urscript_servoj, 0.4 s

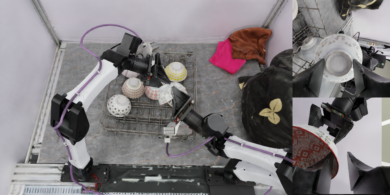R joints 48 63 19 56 -4 -104, 252 -52 295, 59 78 20, -31 -1 95, 28. L joints -28 106 97 -41 51 -36, 311 -21 265, -1 -88 -47, -21 -46 86, 52. Camera -143 26 978, 48 2 -88, 2 -100 -2
servoj([0.8404, 1.0934, 0.3229, 0.9710, -0.0716, -1.8106]) # right
rq_move(170) # right
servoj([-0.4912, 1.8477, 1.6985, -0.7196, 0.8921, -0.6252]) # left
rq_move(98) # left

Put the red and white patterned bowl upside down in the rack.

servoj([0.8344, 1.0262, 0.2843, 0.9159, -0.0764, -1.8070]) # right
rq_move(172) # right
servoj([-0.4724, 1.8595, 1.7094, -0.7226, 0.9074, -0.6134]) # left
rq_move(219) # left
